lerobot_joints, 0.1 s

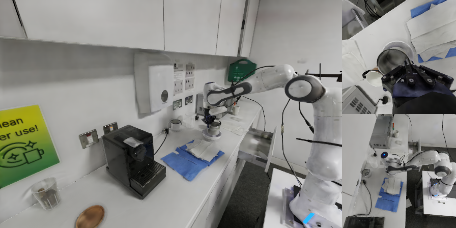R joints -27 17 17 -100 -9 114 19, 614 -133 113, -5 -6 -100, 41 91 -7, 4. Camera 228 786 590, 60 -72 -36, -77 -64 -1
{"j1.pos": -26.6, "j2.pos": 17.4, "j3.pos": 17.4, "j4.pos": -99.5, "j5.pos": -8.8, "j6.pos": 113.8, "j7.pos": 19.0, "grip.pos": 5}

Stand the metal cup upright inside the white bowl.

{"j1.pos": -26.5, "j2.pos": 18.4, "j3.pos": 17.3, "j4.pos": -101.3, "j5.pos": -9.4, "j6.pos": 117.6, "j7.pos": 19.6, "grip.pos": 0}
